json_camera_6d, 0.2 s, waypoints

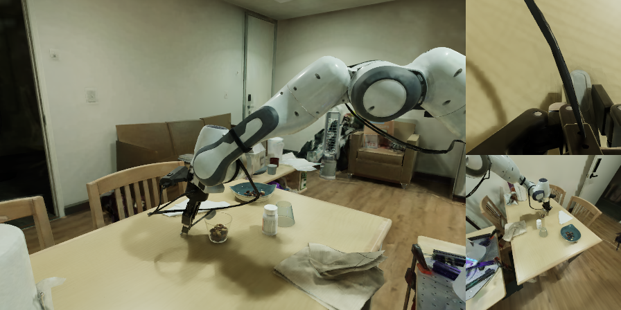R -149 234 870, -30 92 27, 16 -23 96, 17. Camera 469, 1 -97 -24
{"arm": {"position": [-0.149, 0.234, 0.870], "rotation": [-0.942, -0.327, 0.076, 0.157, -0.231, 0.960], "gripper": 0.017}}

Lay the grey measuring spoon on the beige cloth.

{"arm": {"position": [-0.142, 0.197, 0.857], "rotation": [-0.944, -0.323, 0.060, 0.140, -0.232, 0.963], "gripper": 0.000}}
